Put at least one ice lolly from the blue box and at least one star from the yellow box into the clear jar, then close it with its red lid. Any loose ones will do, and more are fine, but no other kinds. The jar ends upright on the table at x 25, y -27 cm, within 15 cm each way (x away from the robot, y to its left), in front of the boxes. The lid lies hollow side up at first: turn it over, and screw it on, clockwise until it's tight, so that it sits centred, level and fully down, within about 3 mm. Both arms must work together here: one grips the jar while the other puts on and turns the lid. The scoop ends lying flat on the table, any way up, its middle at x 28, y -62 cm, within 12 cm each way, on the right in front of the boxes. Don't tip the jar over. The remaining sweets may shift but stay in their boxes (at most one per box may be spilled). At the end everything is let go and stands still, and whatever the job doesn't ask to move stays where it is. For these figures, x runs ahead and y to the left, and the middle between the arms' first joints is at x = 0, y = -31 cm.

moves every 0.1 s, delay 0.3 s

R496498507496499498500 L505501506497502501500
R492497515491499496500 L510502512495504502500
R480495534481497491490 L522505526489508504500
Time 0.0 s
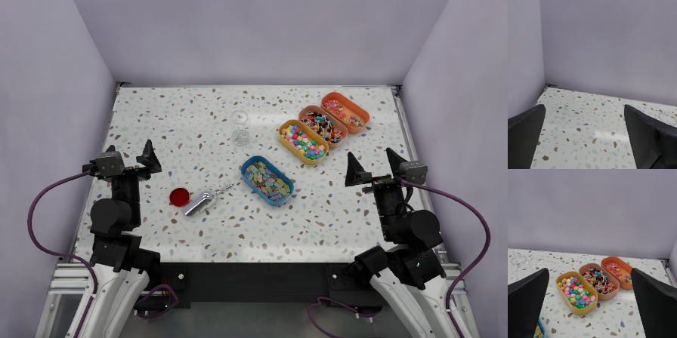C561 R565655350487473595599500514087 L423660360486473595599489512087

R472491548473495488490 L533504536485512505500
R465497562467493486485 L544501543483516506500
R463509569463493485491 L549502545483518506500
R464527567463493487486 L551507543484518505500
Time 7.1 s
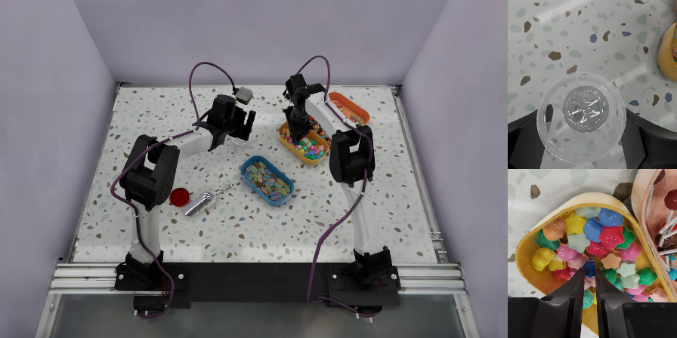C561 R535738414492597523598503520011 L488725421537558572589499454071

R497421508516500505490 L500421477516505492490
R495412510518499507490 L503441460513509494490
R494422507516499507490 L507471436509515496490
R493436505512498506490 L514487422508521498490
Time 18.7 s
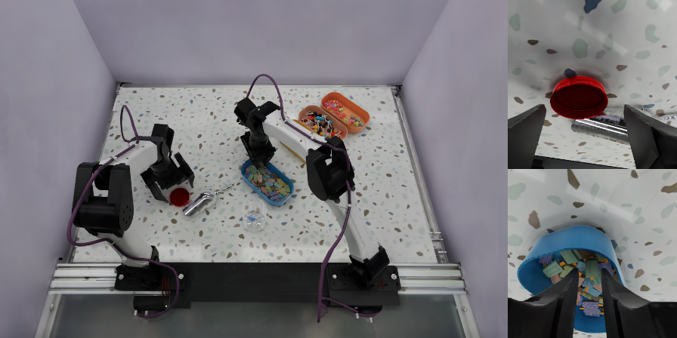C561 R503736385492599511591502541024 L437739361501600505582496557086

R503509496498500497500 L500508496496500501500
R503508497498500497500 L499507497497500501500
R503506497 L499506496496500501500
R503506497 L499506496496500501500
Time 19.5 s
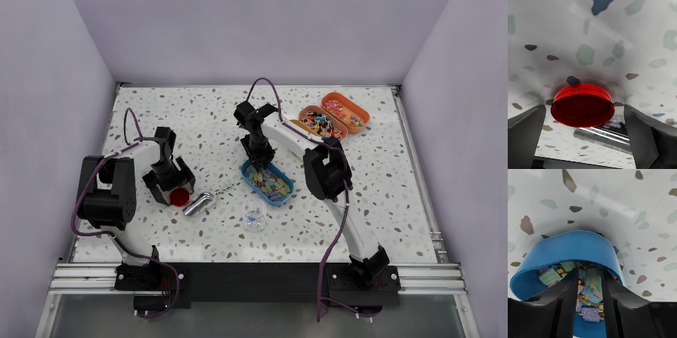C561 R504738385494599509591502541024 L437743359500600500582500557086

R502502499500500499487 L499501500499500500460
R503502499500501499487 L499501499499500500460
R502502499500500499487 L500501500499500500460
R502502498
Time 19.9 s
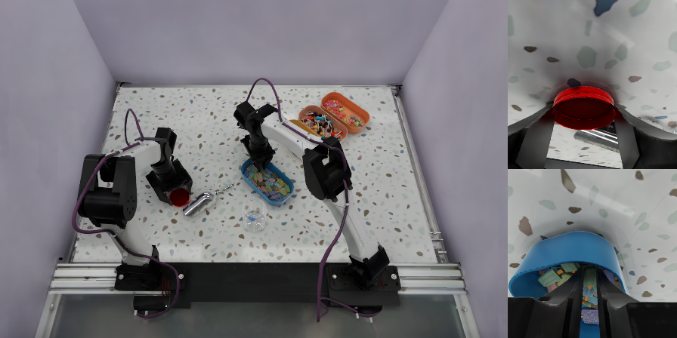C561 R504739385494599509591502541013 L437743359500600500582500557064

R502502498
R502501498
R502501498
R502501498
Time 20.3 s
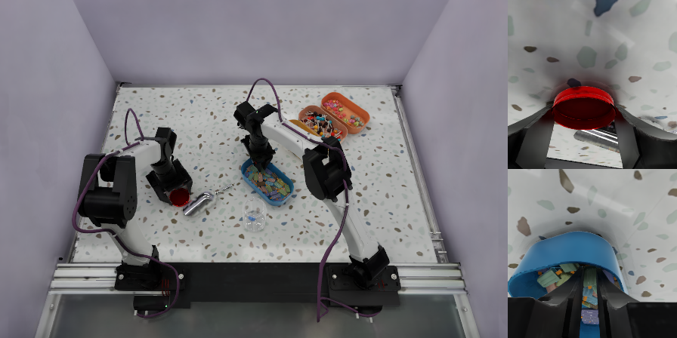C561 R504739385495599509591501541013 L437743359500600499582500557064

R502501498
R502501498
R502501499
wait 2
R500497500 L500495502503500500490
R499494500501500501490 L500488504506500500490
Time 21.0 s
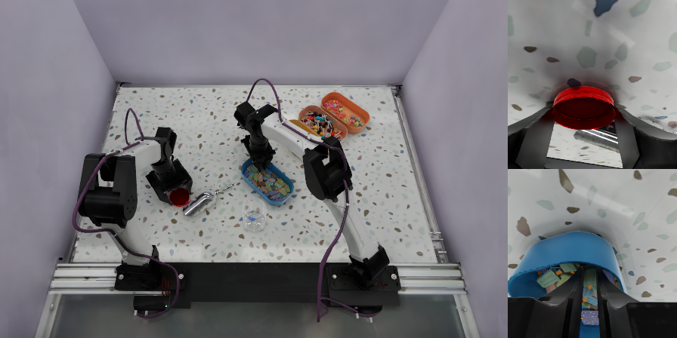C561 R504739385494599510591501541013 L437743359500600499582500557064

R498482502503500502490 L500473510512501499490
R497470504506500504490 L500458515519501498490
R496453504509500507490 L500445515524507496490
R494436504512500509490 L500441511525514494490
R490422495514499511490 L497447499522527491490
R486415486516498512490 L496455489518537490490
R485420464514496510490 L498460482518546491490
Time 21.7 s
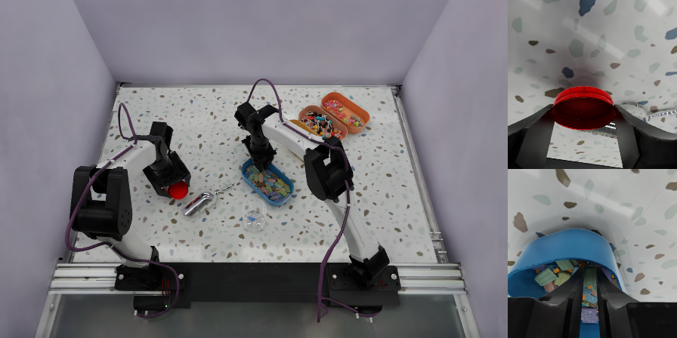C561 R505736384494599511591501541013 L436731365502598519584488553064

R483427450512494508490 L501461480521551492490
R484434442510495507490 L505460481525553494490
R485438441509496506490 L506459482528554495490
R489449443508498505490 L509459485532553498490
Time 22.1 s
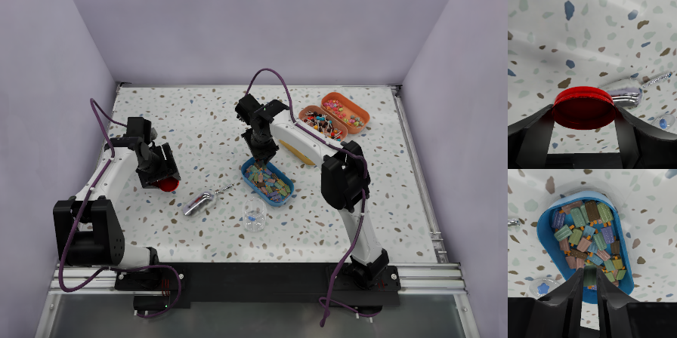C561 R503716375488597521588501547013 L432719362516593532595476523064

R491459444506500505490 L510460486535552500490
R493477448505502504490 L512460488537549502490
R494488452504504504490 L514461488538546503490
R494493466503505505490 L515468491532538502490
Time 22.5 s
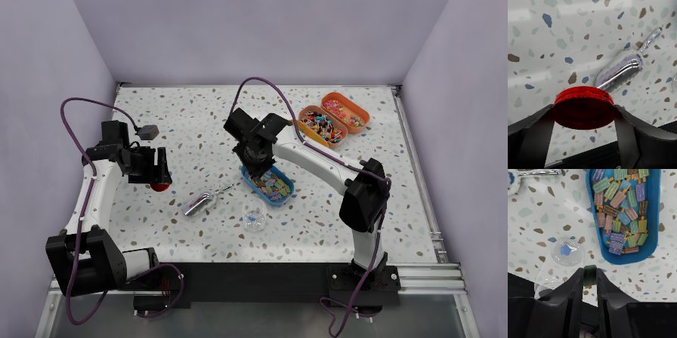C561 R499704355484595526584499554013 L429708359533584544594476475064

R491492478504505507490 L516475493527532501490
R489486494504506509490 L516483495518523499490
R490483501505505509490 L515489496512516498490
R490480505505504509490 L514491497508511497490
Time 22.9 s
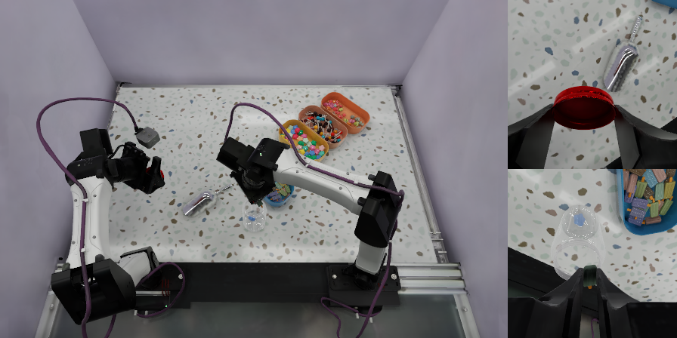C561 R499706340488596525583496556013 L429699357545572553581493441064

R491481505504503509490 L512491497507508496490
R491481505504503509490 L512492497506506496490
R492481504504503508490 L512492498506506495490
R492482503503502507490 L510493498505505496490
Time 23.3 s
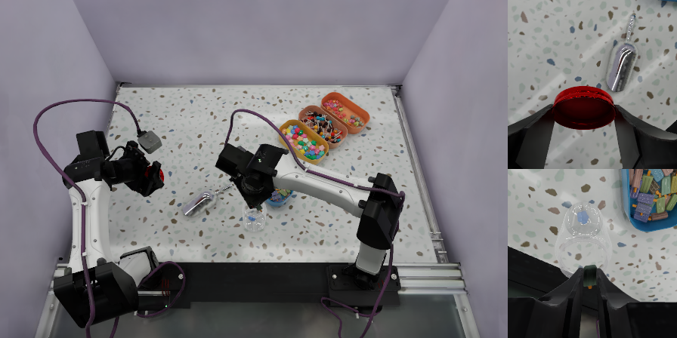C561 R499707339488596526584496554013 L430698357548570553575498434064

R494487503502502505490 L508494499504504496490
R494492503502501503490 L505497500502502497490
R495495503 L502499500
R497497502
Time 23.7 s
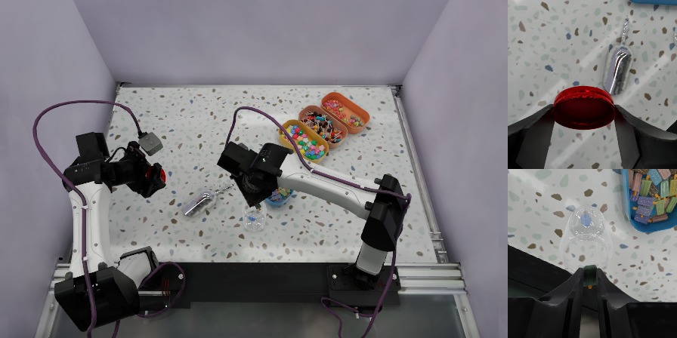C561 R498703340483594529585499552013 L432696356553566553572499430064

R498498501
hold
hold
hold
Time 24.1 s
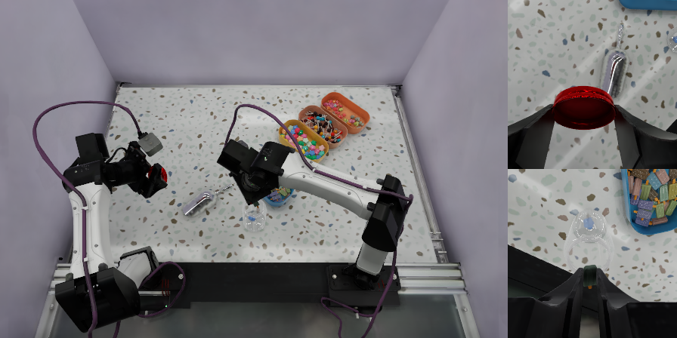C561 R497702341482594530586500551013 L433696356555565553571498430064

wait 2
R500503499
R500504499
R499509499
R499514499499499500490
R500521498
R503528497
R503526497
R502521498
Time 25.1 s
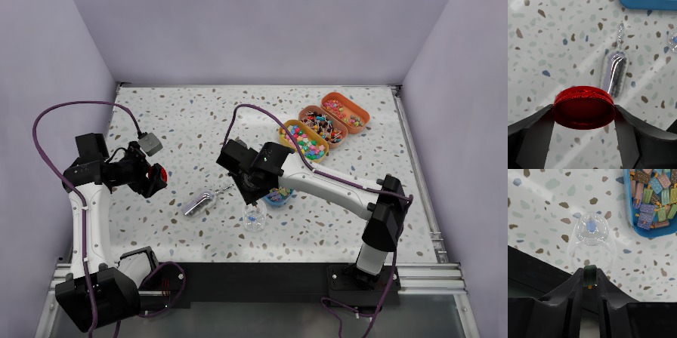C561 R496703341480593531586501552013 L433696356555565553571498430064

R500513499
R501510498
R502507498499499500514
R504507497499499499512
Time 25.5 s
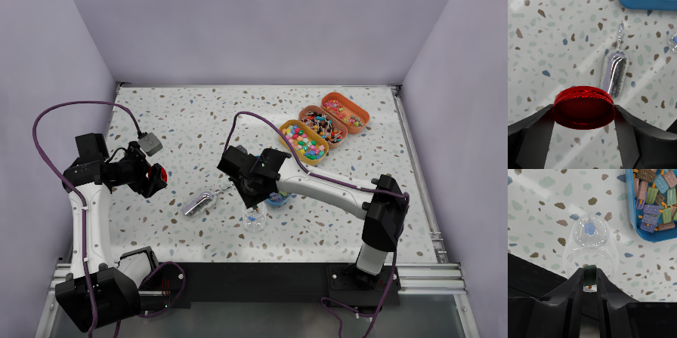C561 R496709341481593530586501551013 L433696356555565553571498430064

R505508496499499498510
R506508496
R505506497
R503502498
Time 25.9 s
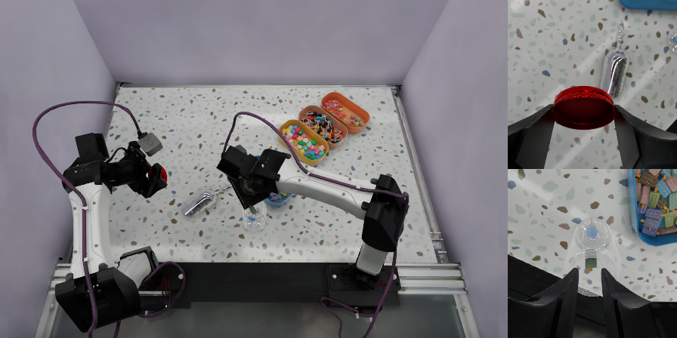C561 R496709341480593531586501551025 L433696356555565553571498430064

hold
R500498499
R501489499501500504500
R501481499502500506500
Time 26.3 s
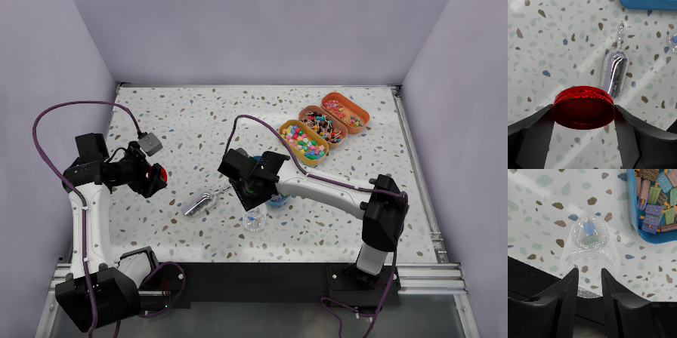C561 R497711340482594530586500552024 L433696356555565553571498430064

R500470500503495508500
R498464502504491509500
R492473506501479505500
R486482510499468501500
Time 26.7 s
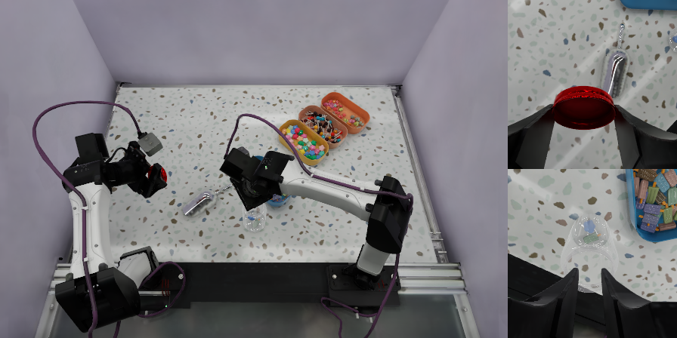C561 R497706340478592532585503552024 L433696356554565554571498430064

R481491515497459498500
R480503517496452495500
R481513515496448495505
R481514512496445497505
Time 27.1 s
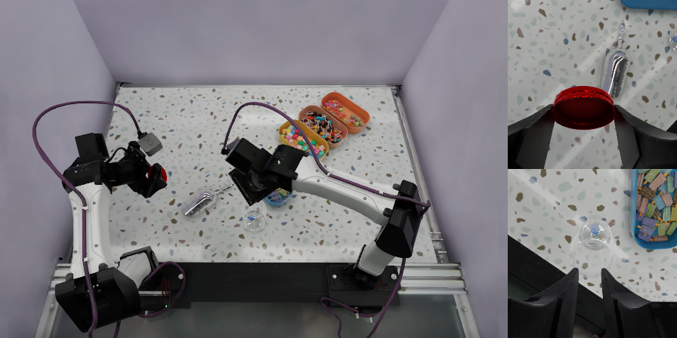C561 R495698342466589530575506566024 L432696356554565554571498430064

R481511511498445502505
R479507512499444506500
R478507512500445510500
R477508512500445512500
